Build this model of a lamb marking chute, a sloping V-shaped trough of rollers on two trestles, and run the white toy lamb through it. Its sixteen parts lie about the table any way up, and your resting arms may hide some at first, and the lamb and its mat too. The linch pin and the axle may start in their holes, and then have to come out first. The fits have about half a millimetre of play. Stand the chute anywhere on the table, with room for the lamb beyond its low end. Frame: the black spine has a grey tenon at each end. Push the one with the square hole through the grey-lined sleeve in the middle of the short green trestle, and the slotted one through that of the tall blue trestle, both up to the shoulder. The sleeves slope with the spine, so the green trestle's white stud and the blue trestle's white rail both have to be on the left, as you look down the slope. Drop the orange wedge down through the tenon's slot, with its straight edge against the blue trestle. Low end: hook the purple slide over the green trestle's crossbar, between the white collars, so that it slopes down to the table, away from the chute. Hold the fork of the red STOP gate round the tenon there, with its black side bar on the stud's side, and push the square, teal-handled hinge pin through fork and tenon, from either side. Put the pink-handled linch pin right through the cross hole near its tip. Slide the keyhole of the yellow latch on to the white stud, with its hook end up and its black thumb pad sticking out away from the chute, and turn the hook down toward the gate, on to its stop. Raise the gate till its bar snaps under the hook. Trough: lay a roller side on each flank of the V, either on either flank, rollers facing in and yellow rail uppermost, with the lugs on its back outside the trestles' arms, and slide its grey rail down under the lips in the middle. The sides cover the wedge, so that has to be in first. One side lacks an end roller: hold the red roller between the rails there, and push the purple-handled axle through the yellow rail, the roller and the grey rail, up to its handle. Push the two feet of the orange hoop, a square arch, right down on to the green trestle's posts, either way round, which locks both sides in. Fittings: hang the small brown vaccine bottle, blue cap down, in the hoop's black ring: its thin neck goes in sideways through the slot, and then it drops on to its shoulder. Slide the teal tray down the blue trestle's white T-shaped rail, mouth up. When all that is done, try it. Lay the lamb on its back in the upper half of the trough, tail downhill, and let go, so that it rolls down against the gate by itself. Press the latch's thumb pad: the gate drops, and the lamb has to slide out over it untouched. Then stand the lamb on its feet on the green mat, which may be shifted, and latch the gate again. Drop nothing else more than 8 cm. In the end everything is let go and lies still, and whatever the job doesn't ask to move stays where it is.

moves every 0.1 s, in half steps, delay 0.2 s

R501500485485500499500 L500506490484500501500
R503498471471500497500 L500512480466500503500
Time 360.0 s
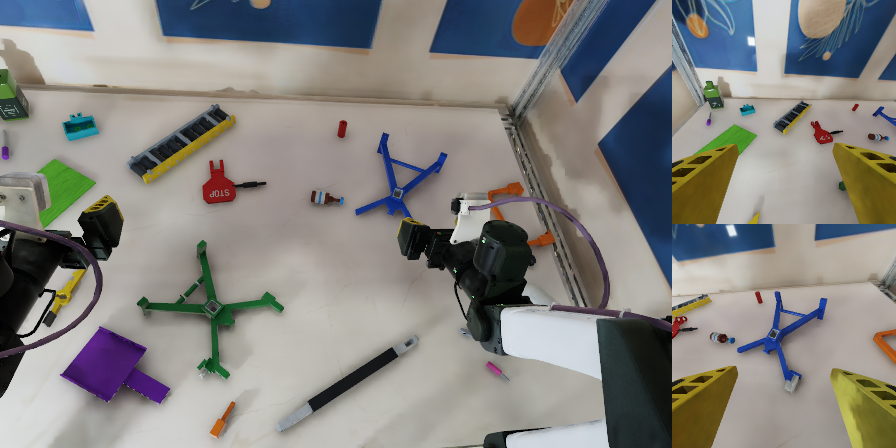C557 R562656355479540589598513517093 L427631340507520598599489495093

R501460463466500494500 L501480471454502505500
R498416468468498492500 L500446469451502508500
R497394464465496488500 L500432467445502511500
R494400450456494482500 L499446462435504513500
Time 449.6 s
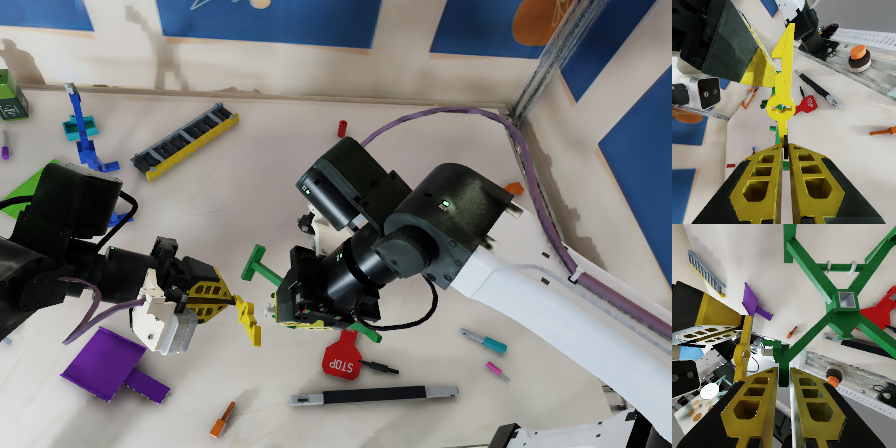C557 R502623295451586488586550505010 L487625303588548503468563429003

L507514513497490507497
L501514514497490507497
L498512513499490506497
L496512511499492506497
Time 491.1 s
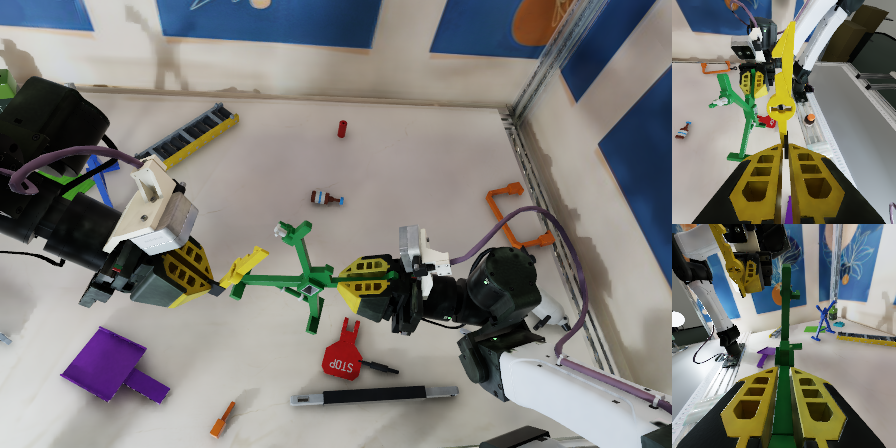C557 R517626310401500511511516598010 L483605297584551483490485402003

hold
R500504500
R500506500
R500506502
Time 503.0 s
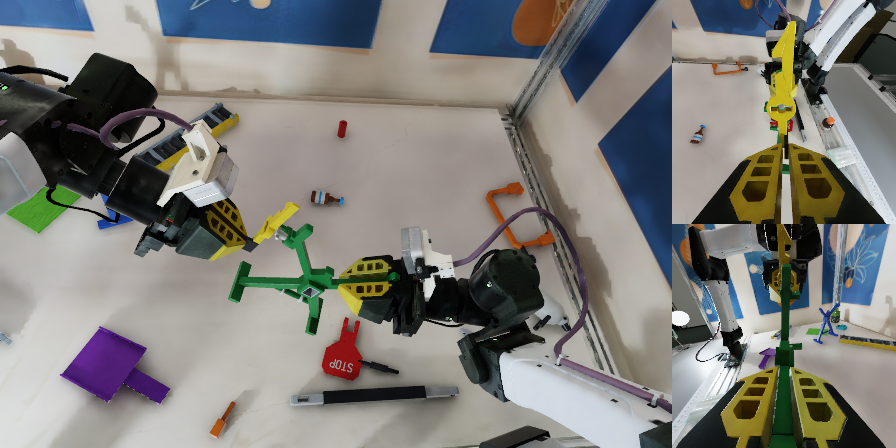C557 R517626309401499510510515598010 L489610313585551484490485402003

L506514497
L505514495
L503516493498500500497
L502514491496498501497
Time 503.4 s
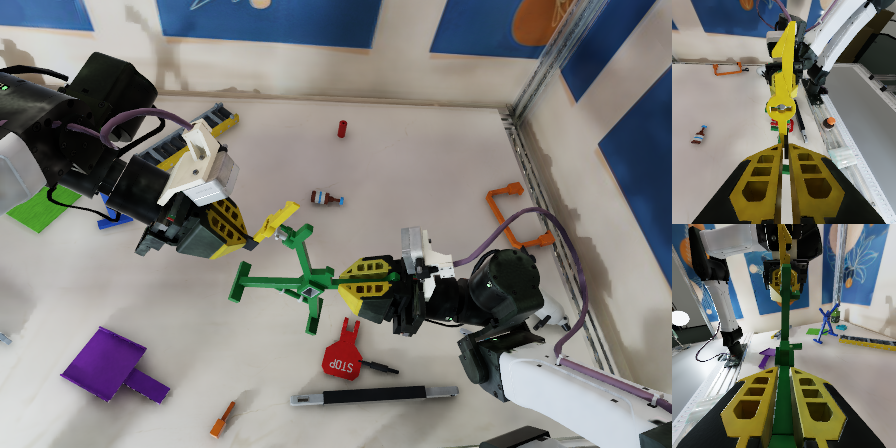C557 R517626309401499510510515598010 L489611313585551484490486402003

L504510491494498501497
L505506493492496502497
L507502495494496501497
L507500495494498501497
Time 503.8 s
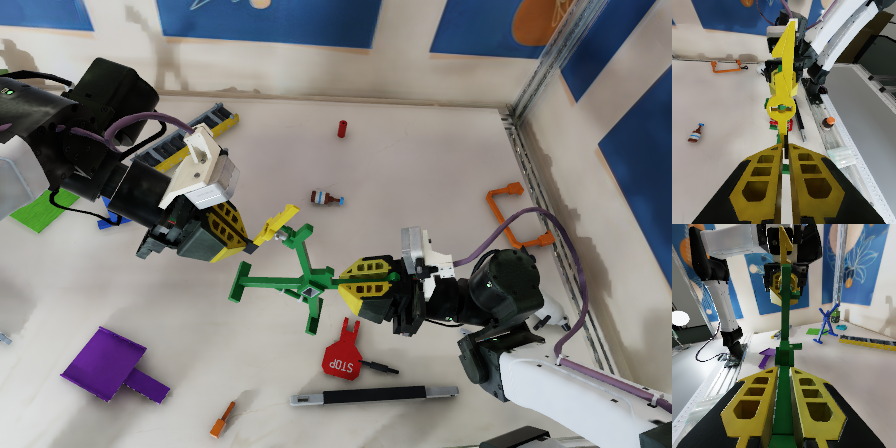C557 R517626309401499510510515598010 L489612313585551484491483402003

L507500495500500500497
L509498494504502499497
L506502497508504498497
L502504500510504498497
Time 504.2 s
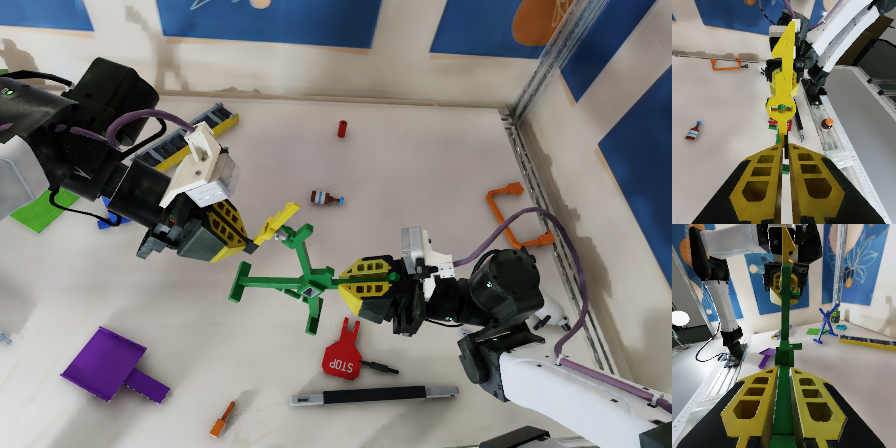C557 R517626309401499510510515598010 L489612313585551484493481402003

L502506502510504498497
L503510504510504498497
L506508499508504498497
L509506496506504499497
L509504492502502500497
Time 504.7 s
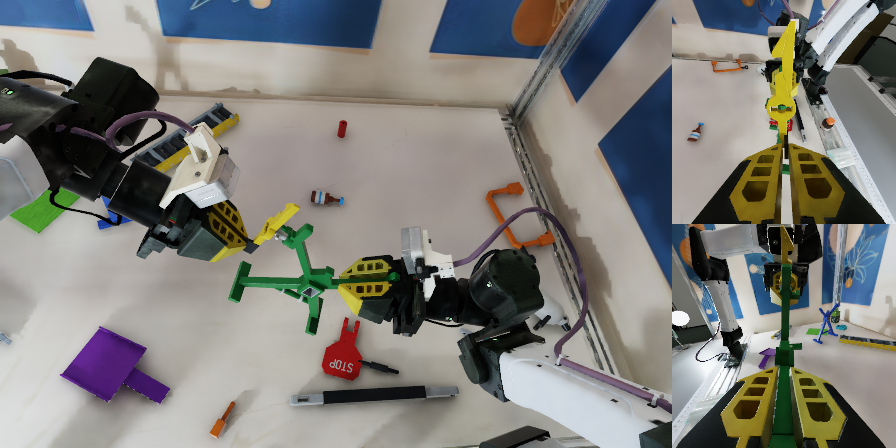C557 R517626309401499510510515598010 L489612313585551484491484402003

L508502490498500500497
L508502488
L508502486496498501497
L504504491
L503506495
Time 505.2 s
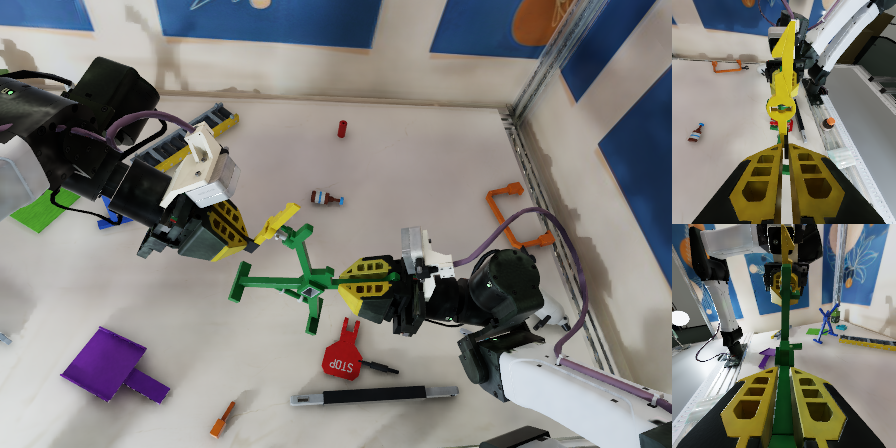C557 R517626309401499510510515598010 L489612313585551484492483402003

L505506495502502500497
L509506496506504499497
L511508494
L511508492504502499497
L511508492
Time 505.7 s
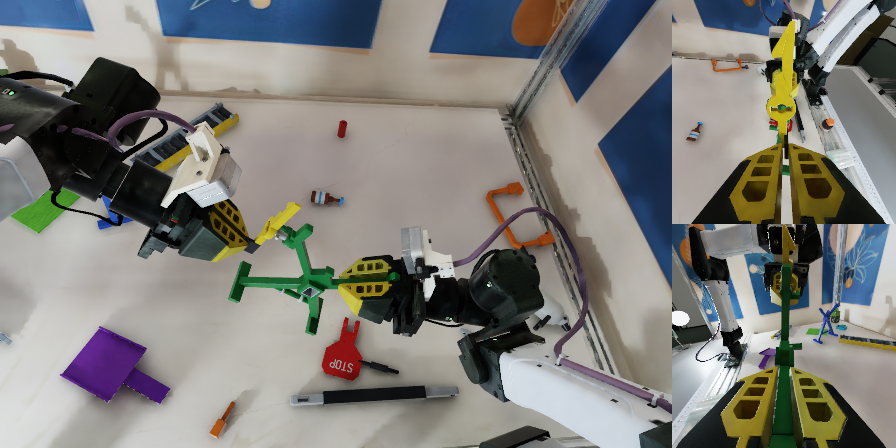C557 R517626309401499510510515598010 L490612314585551484492483402003

L508508490
L506506491
L506506491
L506506491
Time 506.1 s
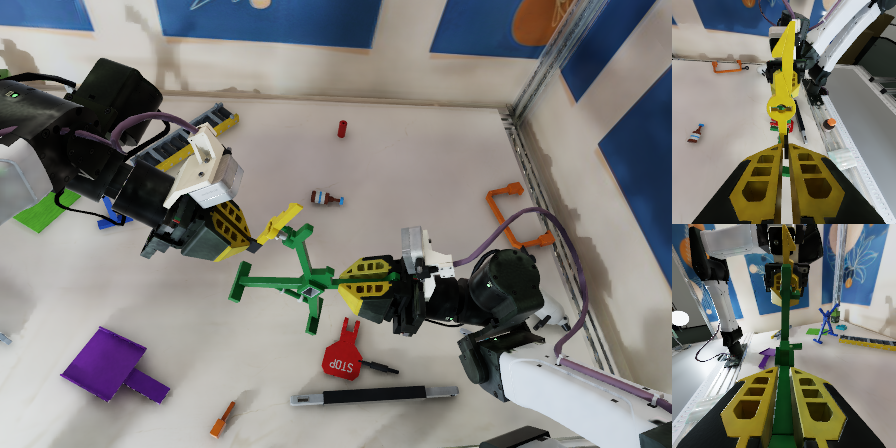C557 R517626309401499510510515598010 L490612314585550484492484402003

L506506491
L504506491
L504504491
L504504491
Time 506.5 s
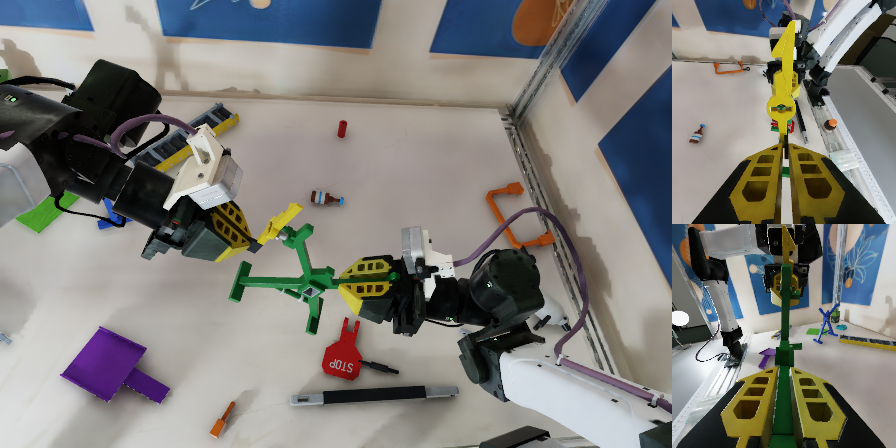C557 R517626309400499510509515598010 L490612314585550485492484402003

L505504493
L503504493
L503504495
L502506498
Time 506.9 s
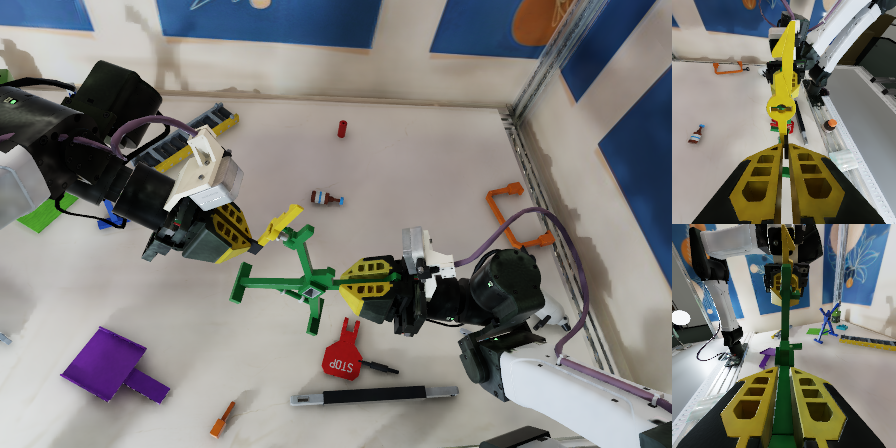C557 R517626309400499509509515598010 L491612313585550485492484402003

L493502505
R501502504 L490500510
R501502504 L491500508
R501502504 L493498507500496502497
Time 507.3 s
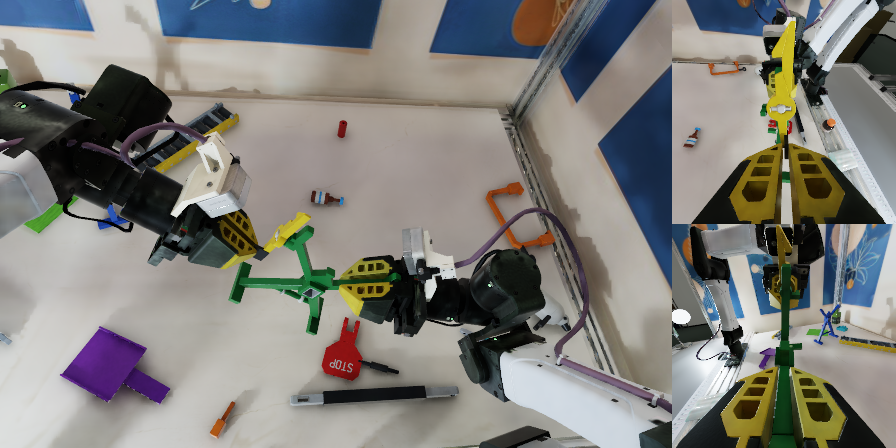C557 R517625308400498509509514599010 L492613312585550483490485402003

R501502504 L497498505502494502497
R501502504 L500498502502494502497
R501502504 L504500501
L504500501
L508502498
L507502497503500504497
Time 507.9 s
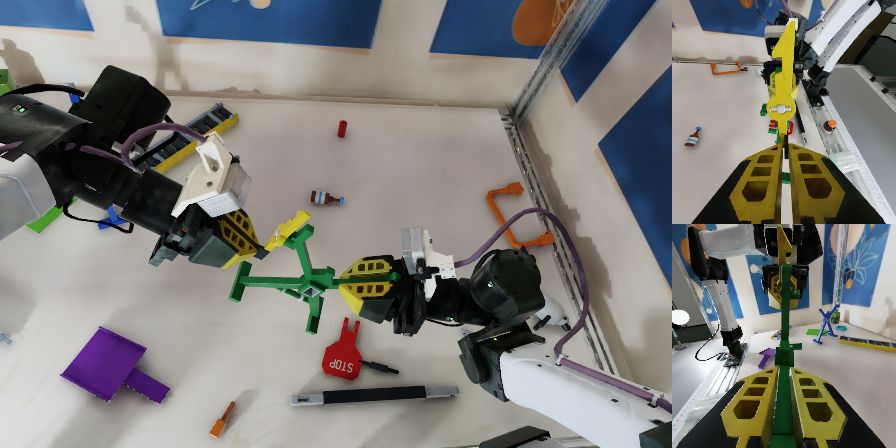C557 R517625309401498510510514599010 L492613312585550485492485402003

L505502495
L503500493
L503500493
L503500495
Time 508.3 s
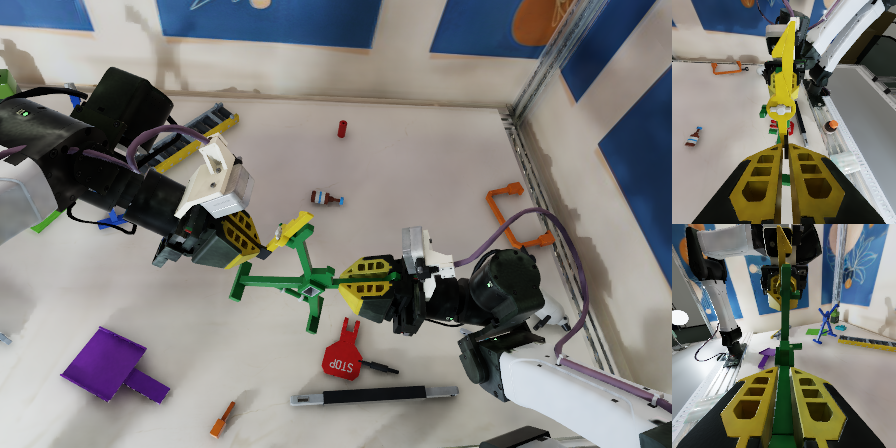C557 R517626309401499510510515598010 L493613312585551486492485401003

L503500495
L503500493
L503500493
L503498493
L503498493
L503498493
L503500495
L503498495
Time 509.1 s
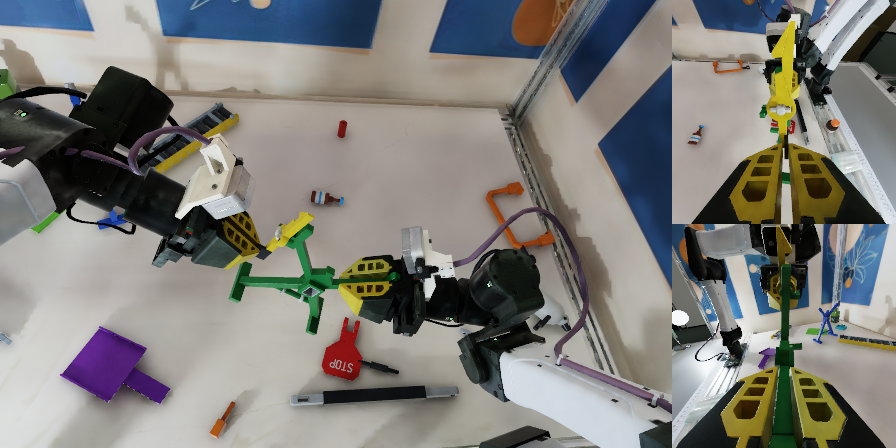C557 R517626309401499510510515598010 L493613312584552487493486401003

L503498495
L503500495
L502500498495502497497
L500502500491502498497
L502502498482496499497
L503500495470490502497
L502498491458482504497
L502496487450476506497
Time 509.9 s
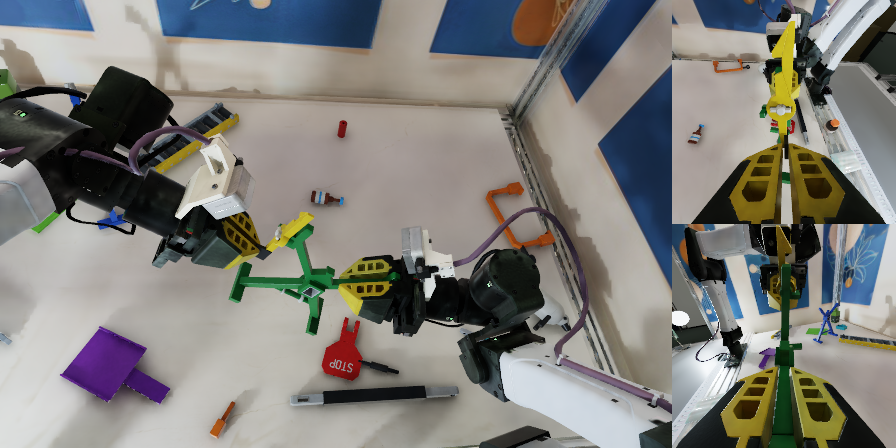C557 R517626309401499510510516598010 L493613312584552486495483402003

L501494485445472509497
L501492482443470509497
L501492482441470509497
L501490482443470509497
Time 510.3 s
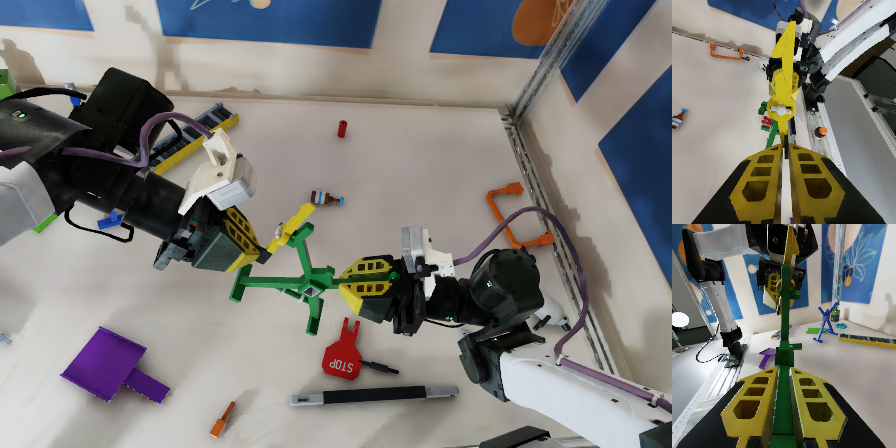C557 R517626309401499510510517598010 L493613310584552485507462408003

L501490484443468509497
L503488483443468509497
L503486485443468509497
L504486489443468509497
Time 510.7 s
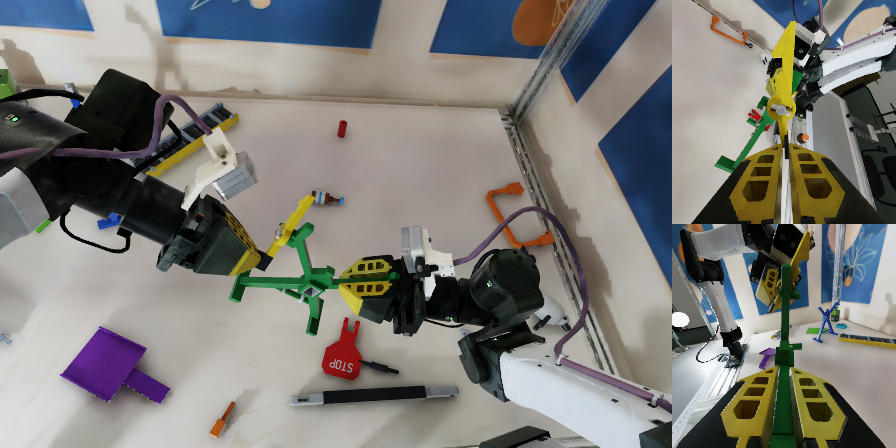C557 R517626309401499510510516598010 L493611308584551484522441423003

L504486491443468509497
L504484491443468509497
L505484493443468511497
L505482495441468511497
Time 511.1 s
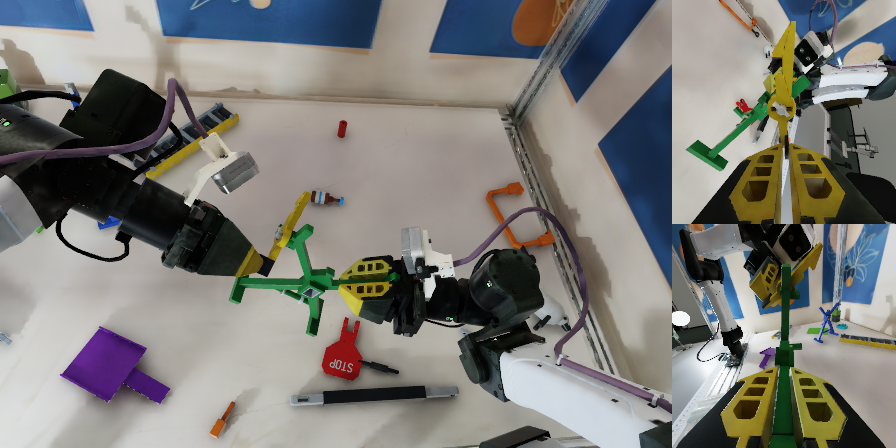C557 R517626309400499509509516598010 L494609305585551484534425444003

L506482499441466511497
L506482499441466511497
L508482500441466511497
L508484500441468511497
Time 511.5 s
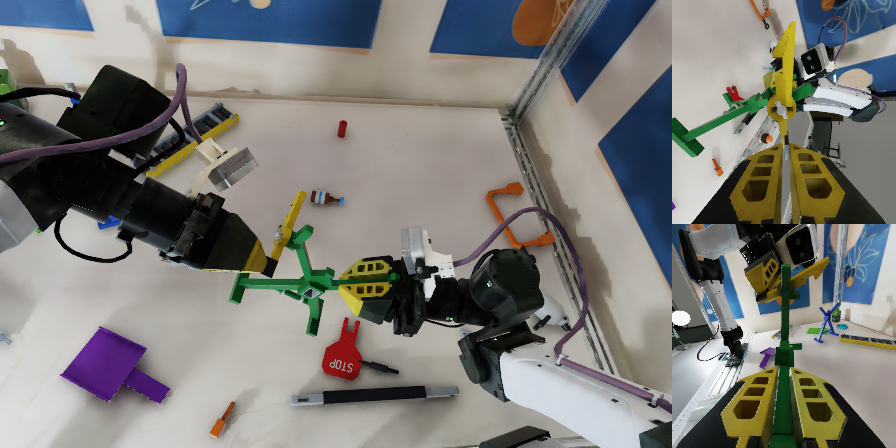C557 R517626309400499509509516598010 L495607304585550483544415470003

L509482502449472510497
L509482504457476508497
L505486505471484506497
L503492506480490504497
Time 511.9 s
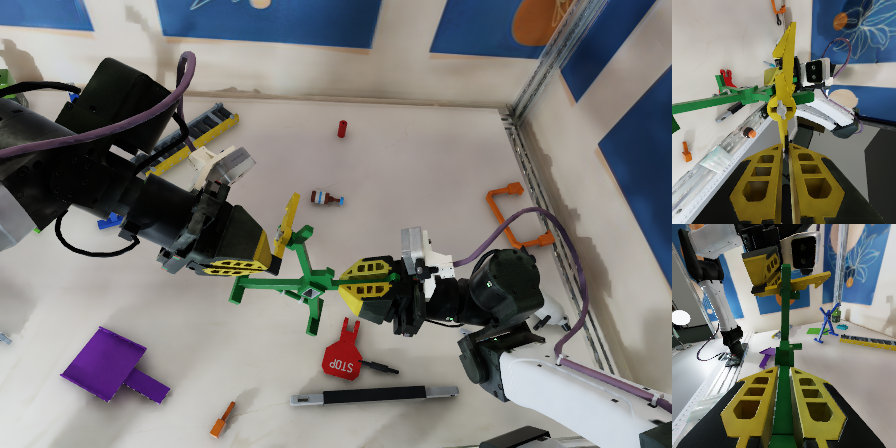C557 R517626309400499509509515598010 L497605304585550484550413495003

L501496506486494503497
L501498506490496502497
L502498508492498502497
L501498506492498502497
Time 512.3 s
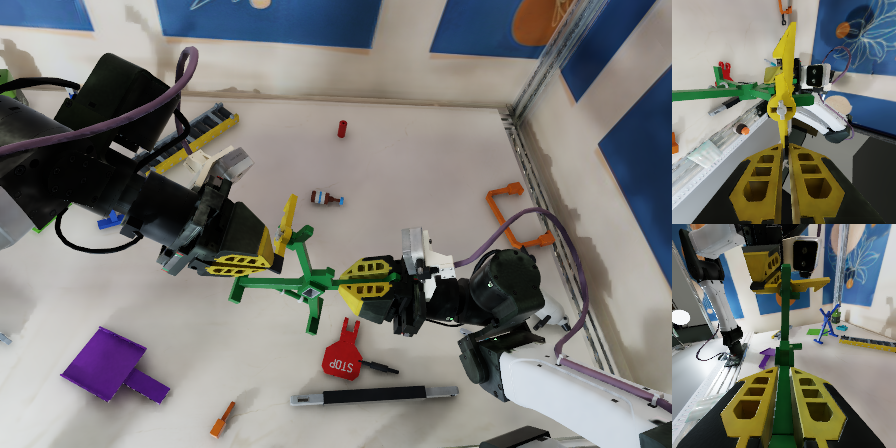C557 R517625308400498509509514599010 L497604303585549484550414502003

L501498506494498501497
L501500506
L501500504
L499502504
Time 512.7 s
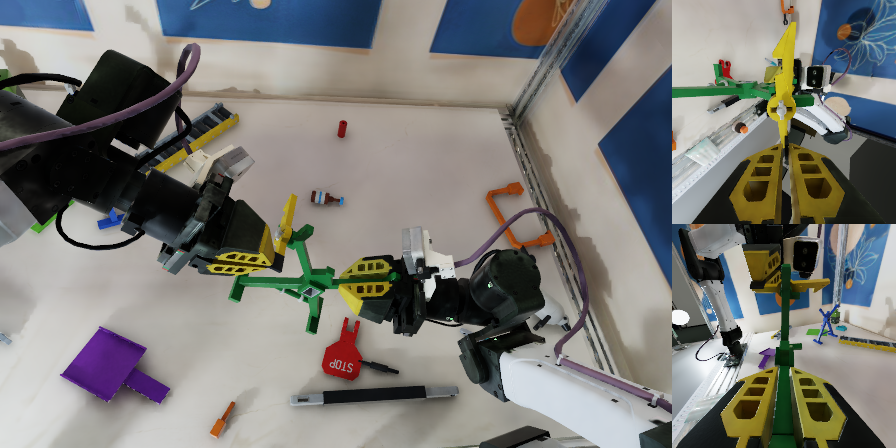C557 R517625309400498510509514599010 L497603304585550483551414505003

hold
hold
hold
hold
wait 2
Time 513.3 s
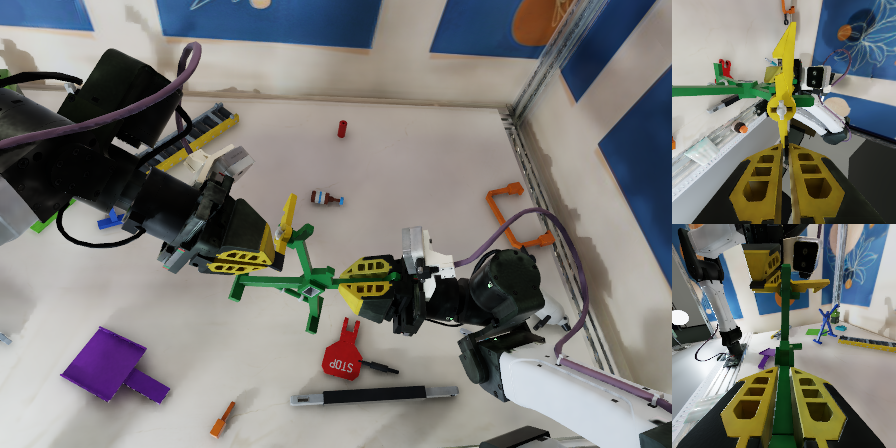C557 R517626309401498510510514598010 L497603304585550483551414505003

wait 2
L500500500500500500517
L500500500500500500517
L500500502502500500512
R498502488502492498491 L501498506506500501500
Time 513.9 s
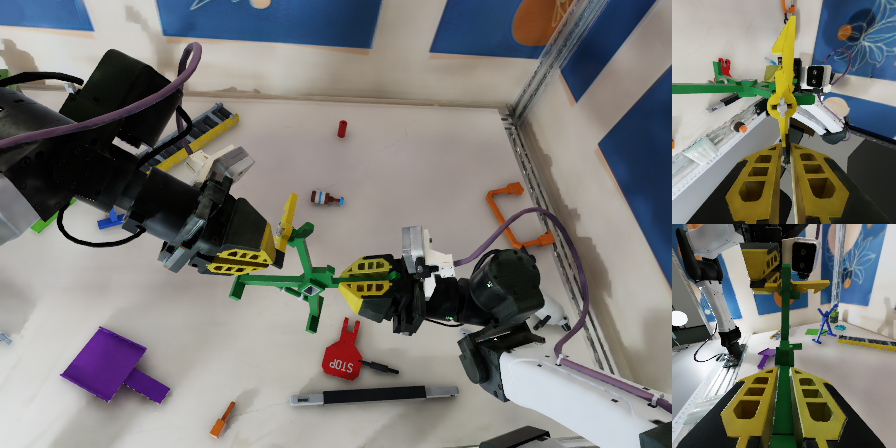C557 R517625310401498514513516598010 L497604303585549481551415508019

R497502484502490498491 L502498508506500501500
R497502484502492498491 L502498508506500501500
R499498486504492499491 L501498506506498501500
R500498490506494499491 L499496506506498501500
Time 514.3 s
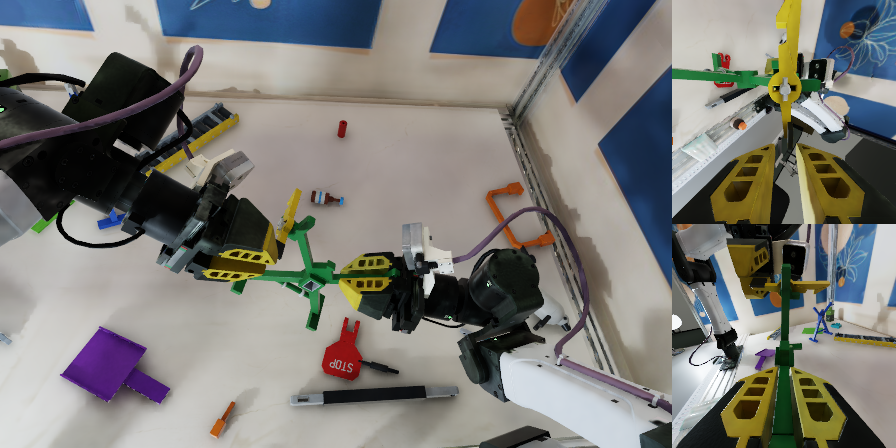C557 R517626311401499514514518597010 L497604303585549481551415508019

R498500492506494499491 L499496506506498501500
R499500494 L499496506506498501500
L499496506506498501500
L501494504
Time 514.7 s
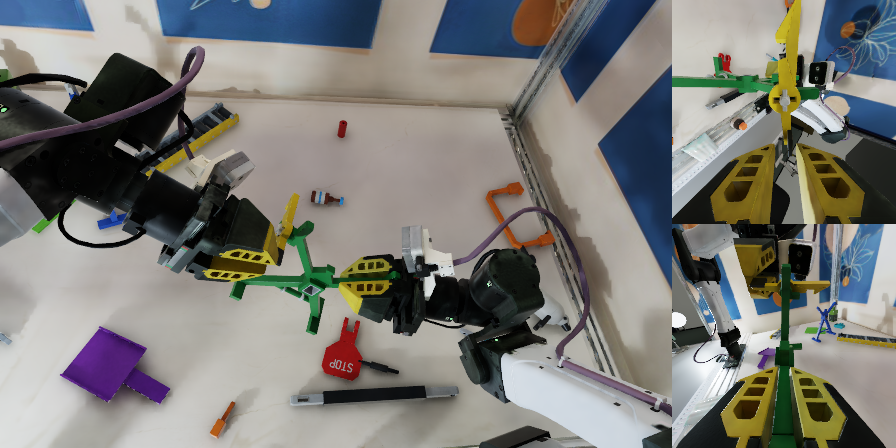C557 R517626309401499511511516598010 L497604303585550481552415508019

L501494504
L500492502
L500492502
L500494500
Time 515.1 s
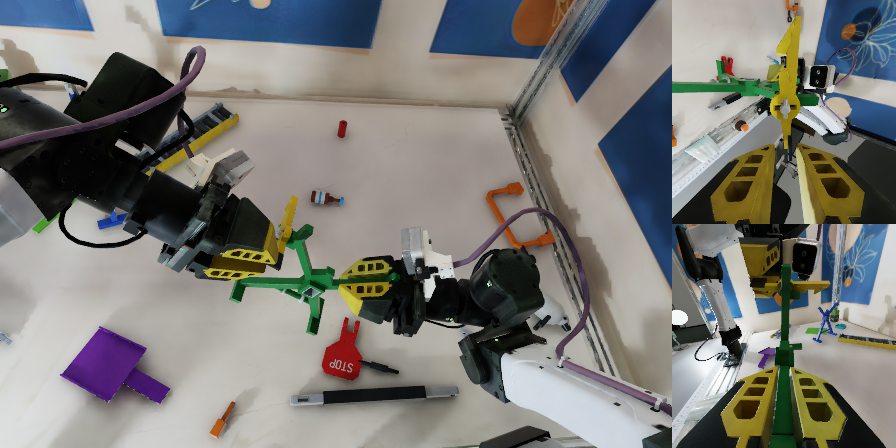C557 R517626309401499511510515598010 L497604304584551482552415507019

L500496498
hold
hold
hold
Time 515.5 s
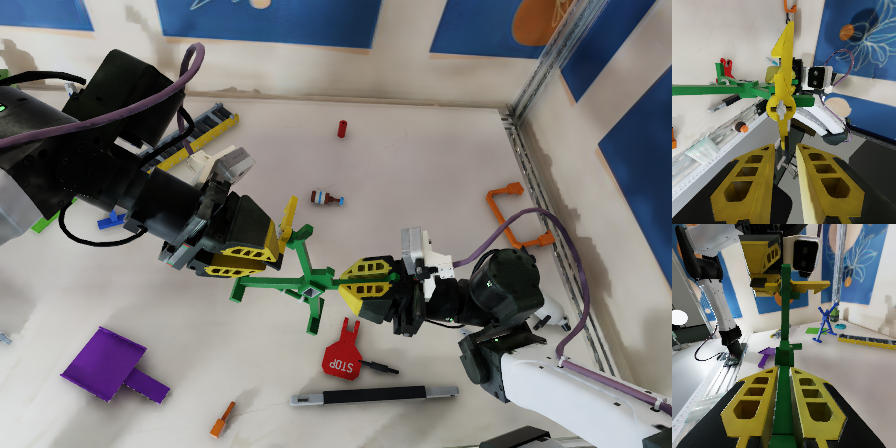C557 R517626309401499511510515598010 L497604304585550483552415506019

hold
hold
hold
hold
hold
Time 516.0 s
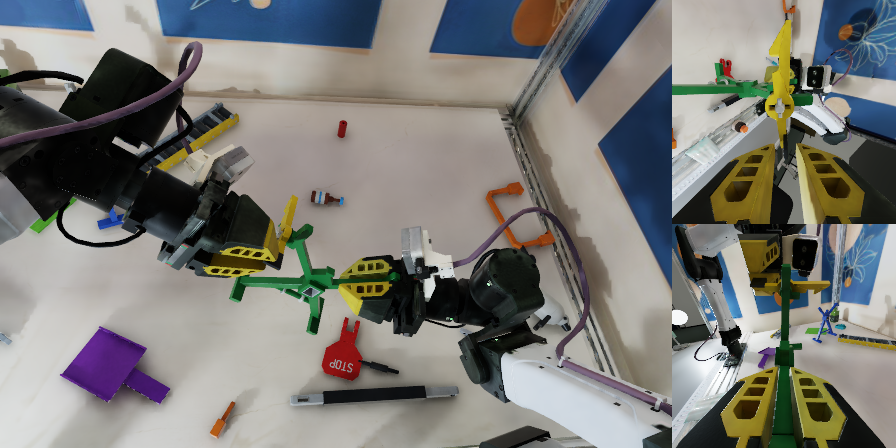C557 R517626309401499511510515598010 L497603304585550483552415505019

hold
R501510518487514498491 L481496498500504502514
R503520536477526494491 L462488495503508504514
R506524552469538490491 L466480492517514505507
R507528560465546486491 L478478494528518507500
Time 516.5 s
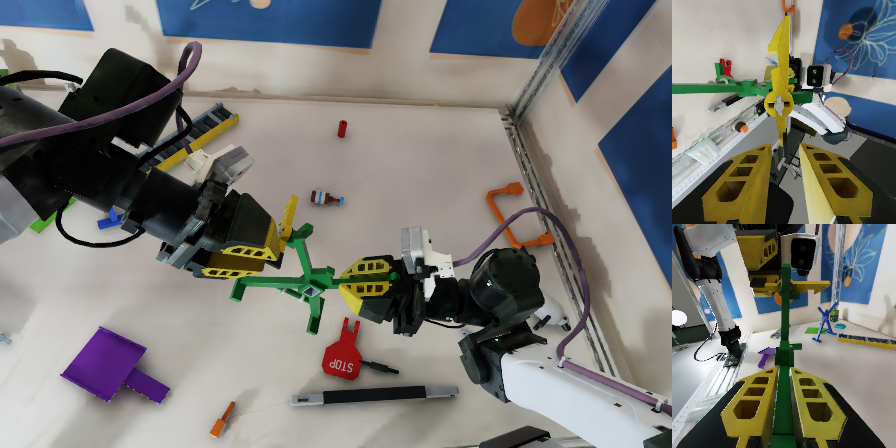C557 R517626310401500514514517598010 L496602303584551483552415503032

R510526563466550484491 L500490488532524510500
R513530565466552482491 L512496489537526513500
R515530566468554480491 L524500487538528515500
R517528566470554479491 L528504488538526515500
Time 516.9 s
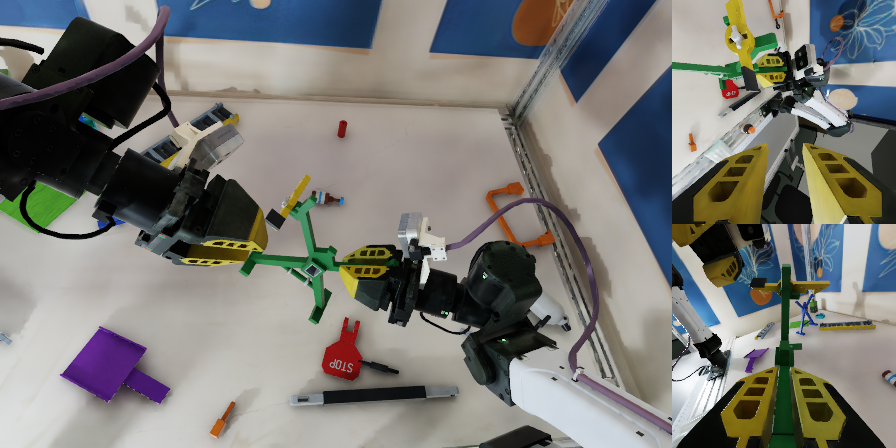C557 R518628318406510534535528589010 L495595302583554486552416481032

R518522564473554479491 L527510495537524513500
R522516561477552478491 L528512499537522511500
R522512559479550478491 L531520504539522511500
R521508557483550477491 L536526507545524510500
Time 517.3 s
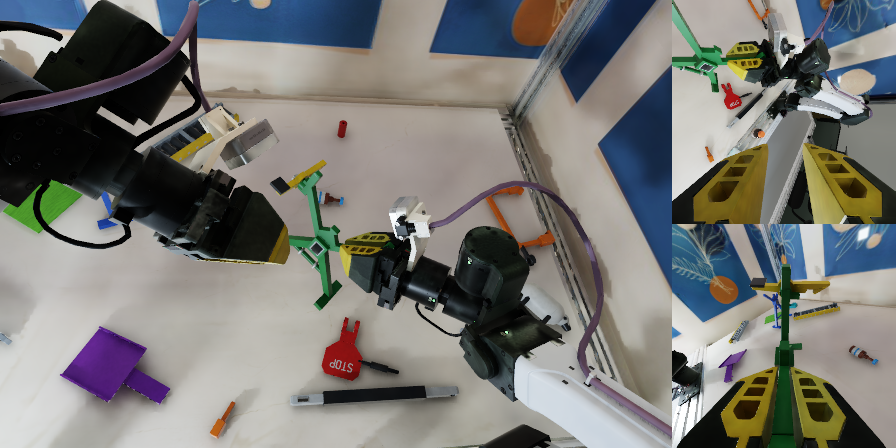C557 R519631326419526553559533574010 L500593299579560487550425457032

R517504556485548476491 L542534508550524507500
R513504557487546476491 L547542513554524504500
R509506557490542478491 L549558513555524502500
R509506557490540478491 L547562511557524499500
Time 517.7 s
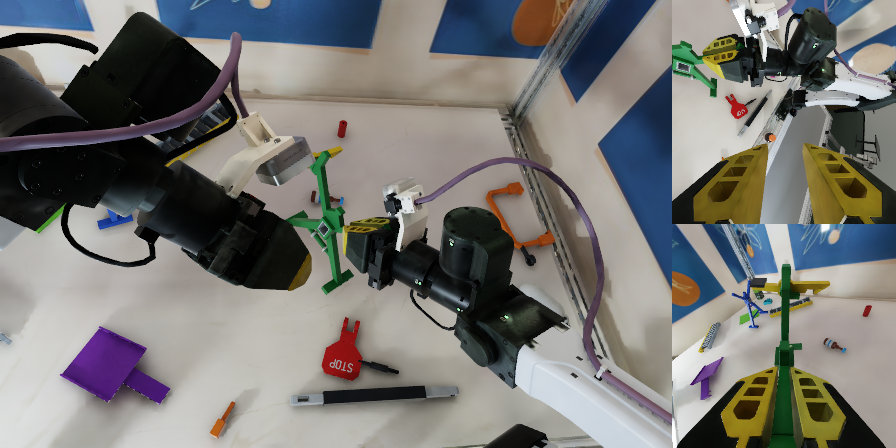C557 R520629333435538566576528559010 L506596296575565489545437437032

R504504550492536481491 L547562509560522495500
R500500545495530485491 L549562511560522493500
R499500535498524490491 L542548516551516492500
R503504526499518494491 L536550516544514494500
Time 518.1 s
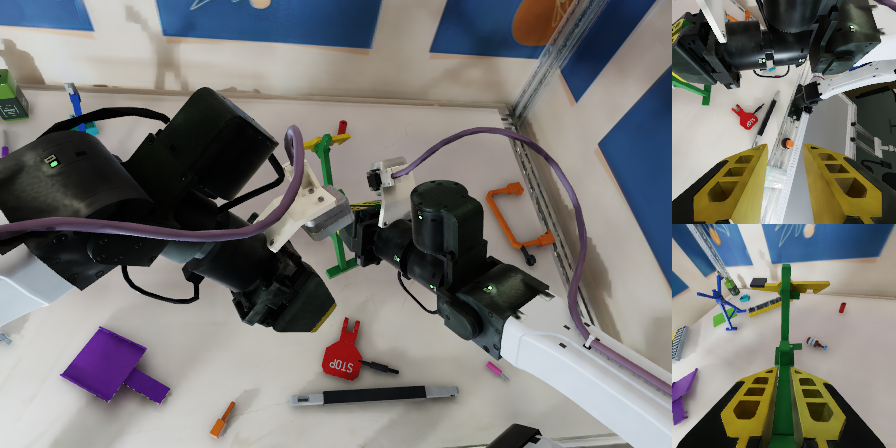C557 R520628339450548572586520547010 L512608293573568493536454419033

R501504518500512498491 L531556510538512495500
R500502512500508502491 L527570501532514496500
R496500513501506504491 L523554504526512497500
R494498513503506504491 L518536509522508496500
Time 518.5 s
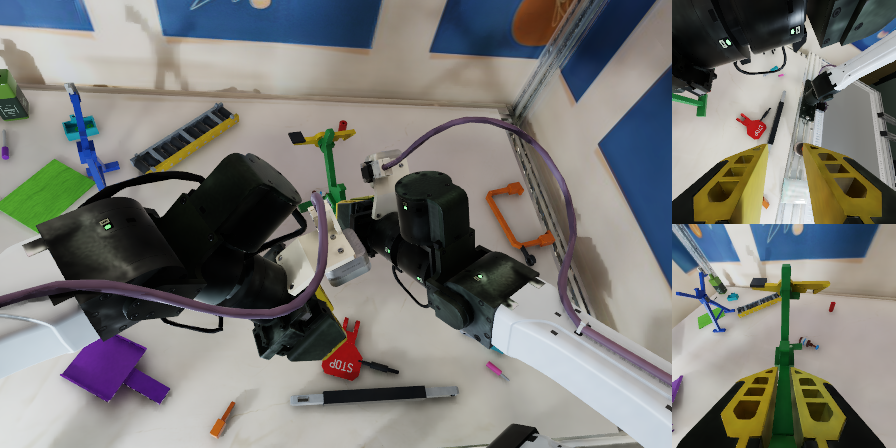C557 R521629341456551574589516542010 L516619291572569497529466410033

R494496513503506504491 L516522511519506494500
R494494511503504504491 L527544511529508492500
R494488509503502506491 L537564511539512490500
R493486507505502505491 L533550514535510491500
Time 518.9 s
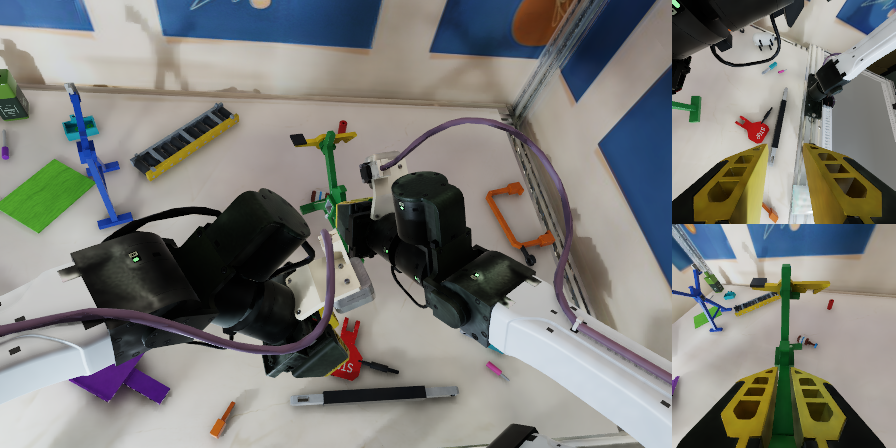C557 R521631342457552574590516540010 L518626290573569498524472407033

R495488505505500505491 L533548514533510492500
R495492505 L533554514529508494500
R498494502 L531584502526510499500
R498498502 L525582503521508504500
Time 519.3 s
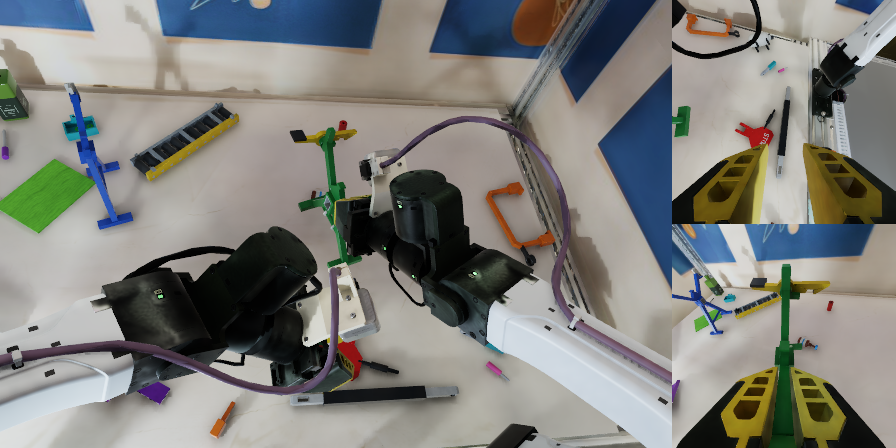C557 R520629342457549575590518540010 L522635288575566503516486402033

R500502500 L525584505519508504500
L527580505519508502500
L527588501519508502500
R502504498 L520584500517508505500
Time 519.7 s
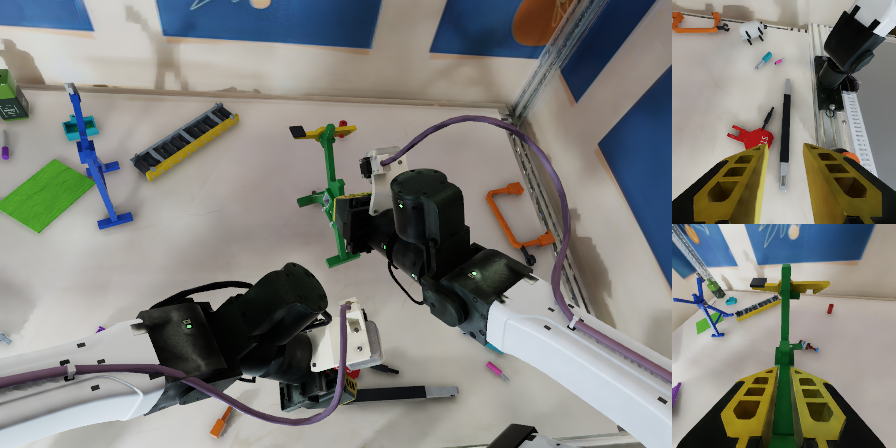C557 R520628343457549576590518540010 L525645287573568503512492401033

R502504498 L521570504515504503500
R500504498 L524554510513502502500
R500504498 L524548510510502500500
R500504498 L518548509507502503500
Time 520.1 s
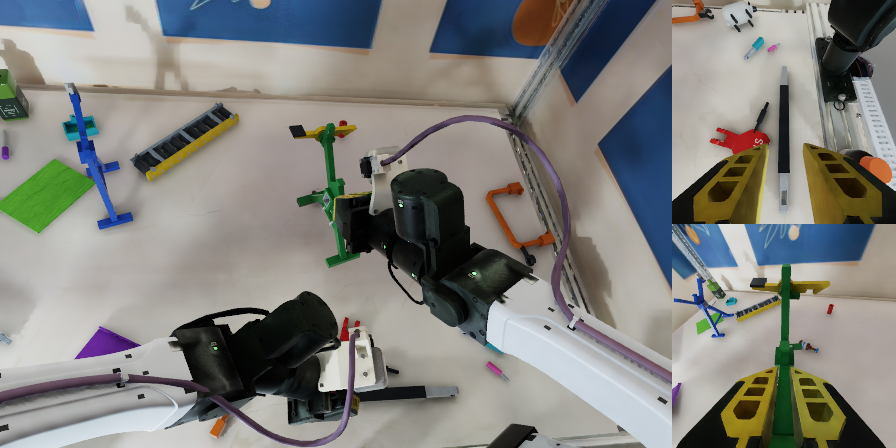C557 R520628343457549576590518540010 L528655285572569503508496400033

R502504498 L514544508507500503500
R500504498 L511540506507500503500
R500504498 L509538506505500503500
R500504498 L507540507505500505500
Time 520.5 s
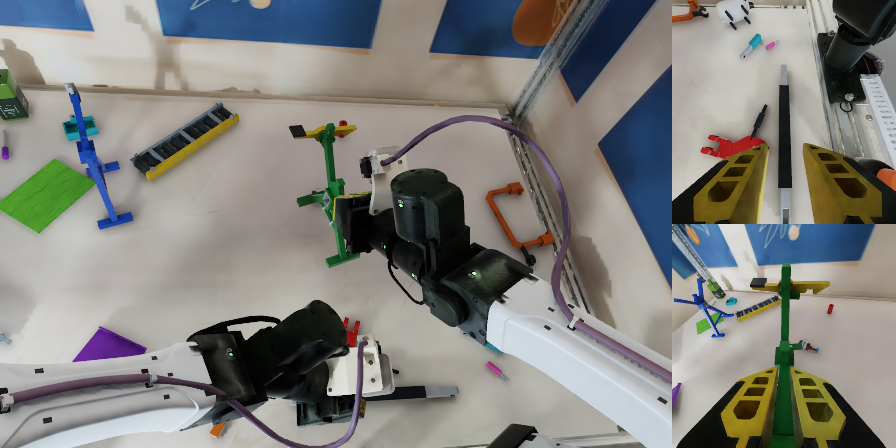C557 R520628343457549576590518540010 L530659285572569504507498400033

R502504498 L507542507505500505500
R502504498 L507540507505500505500
R500504498 L505532507
R500504498 L503526507
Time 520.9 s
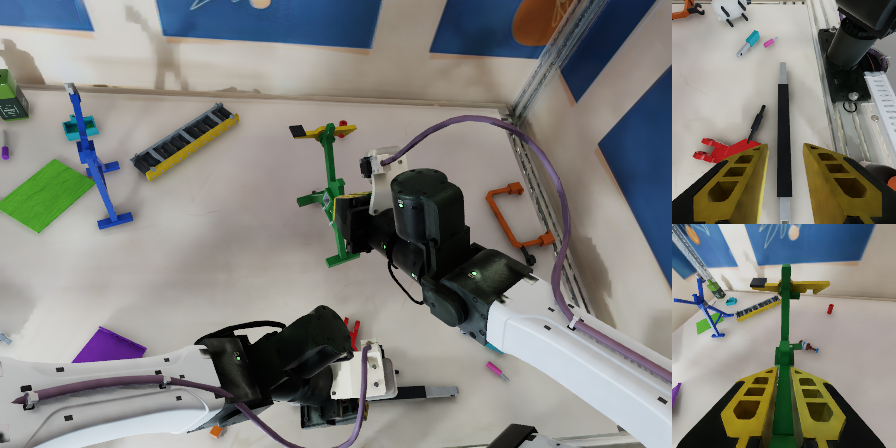C557 R520628343457549576590518540010 L531662284571570503507498400033

R500504498 L502522508
R502504498 L502522508
R502504500 L502522508
R502504500 L501522506
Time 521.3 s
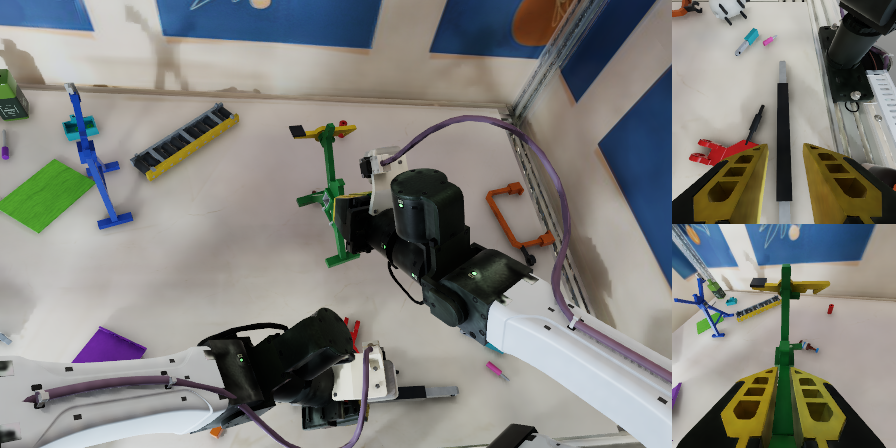C557 R520628343457549576590518540010 L531662284572570504507499400033

R502504498 L501520506
R500504498 L501512504
R500504498 L500506502
R502504500
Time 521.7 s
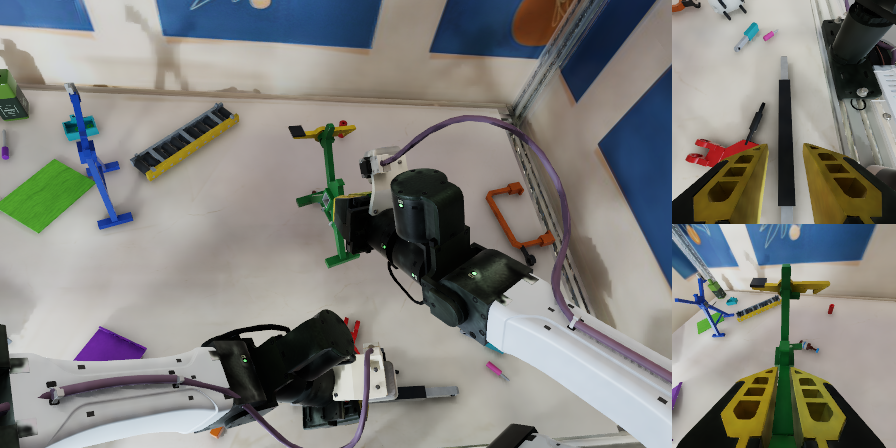C557 R520628343456549576590518540010 L532665285570571505507500400033

R502504500
R502504500
L498504498
R502504498 L498504498
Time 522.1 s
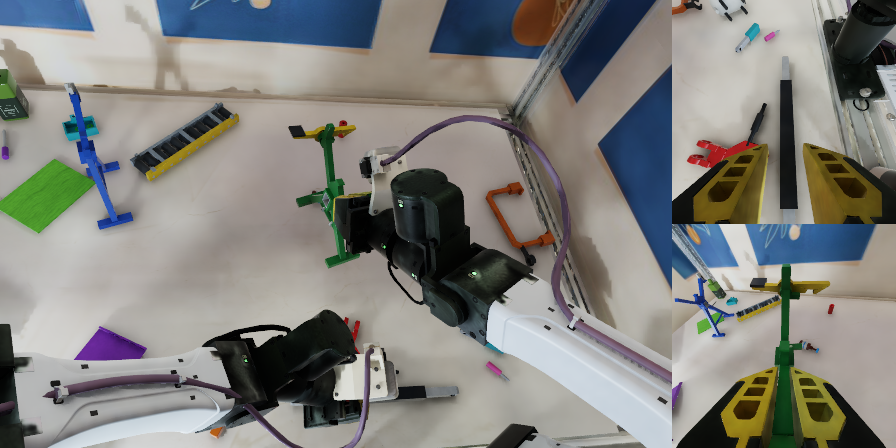C557 R520629343456549576590518540010 L532665285571570505507501400033

hold
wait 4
L508514498
L516522501498498500500
L523526502
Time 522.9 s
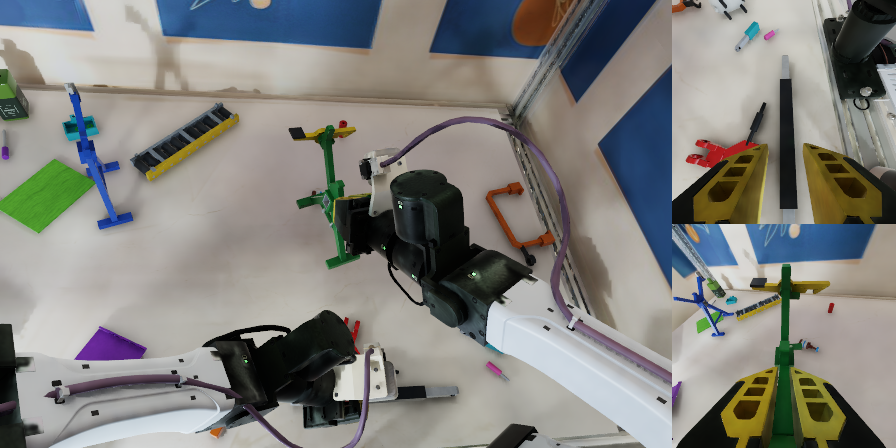C557 R520629342456549575590518540010 L532666285571571505507501400033

L521510504
L526494509503496493500
L531486510502496491500
L529486511502496491500
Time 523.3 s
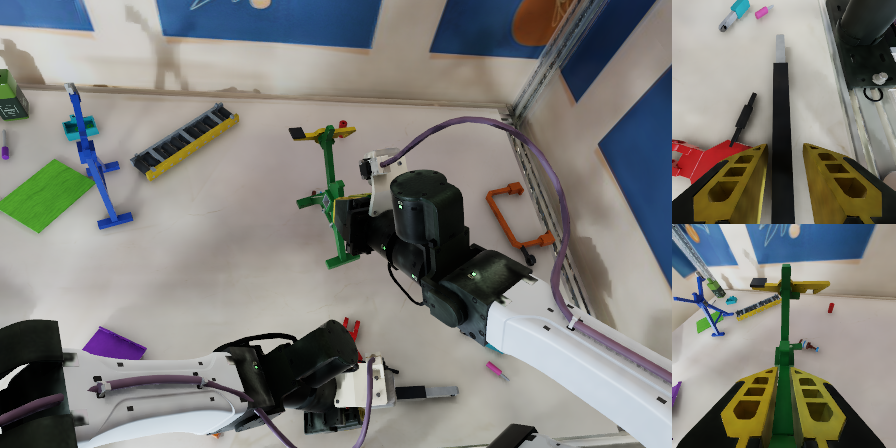C557 R520629342456549575590518540010 L532672284568573504506500400033

L529488511500496492500
L531486512500496492500
L531488512501496494500
L528490509499496494500
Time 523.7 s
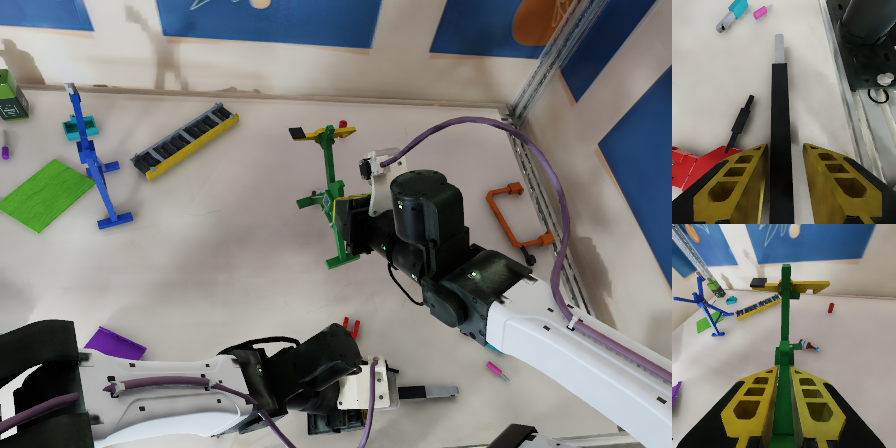C557 R520629342456549575590518540010 L534673284569572504506500400033

L524494508
L518494507
L516494507
L511494506
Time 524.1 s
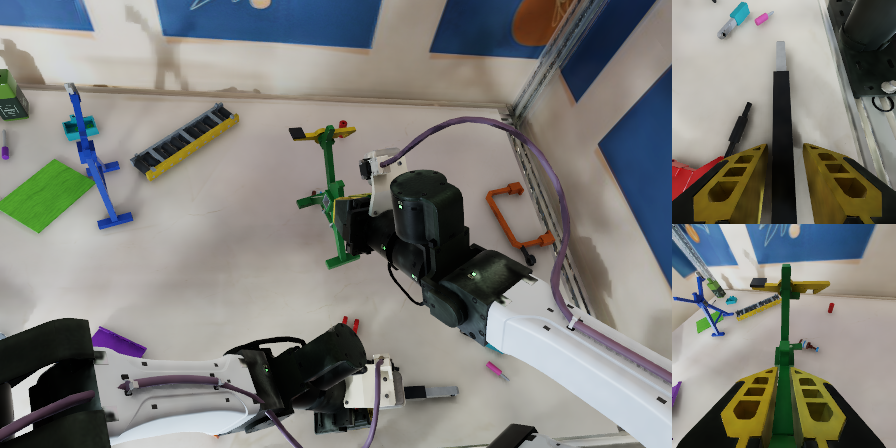C557 R520629342456549575590518540010 L536674285570571505506501400033

L511494506
L511494506
L511494506
L507494505
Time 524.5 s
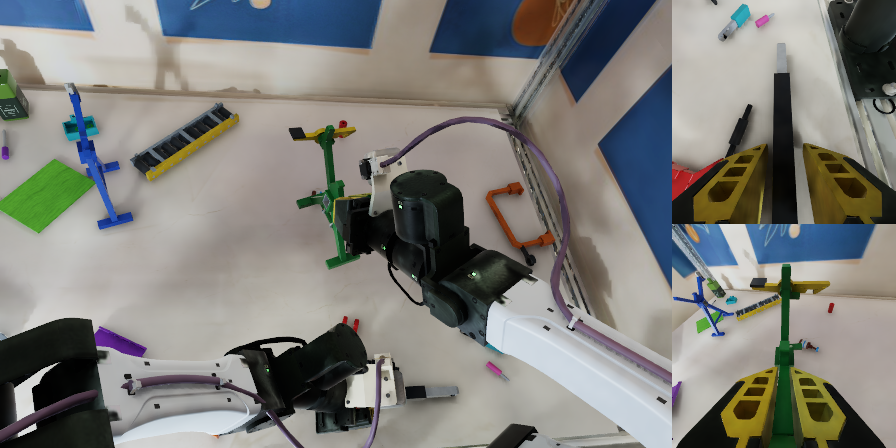C557 R520629342456549575590518540010 L537674285570571505506501400033

L504496501
L502496502
L500496500
hold
